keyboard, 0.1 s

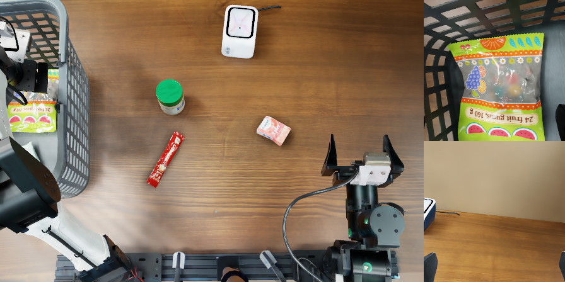R 297 704 219, 7 -1 100, 98 -17 -7, 101. L -452 752 391, -25 91 34, 96 28 -3, 99. Camera 904, -1 95 30, 100 1 0

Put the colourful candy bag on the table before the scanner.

L> f1
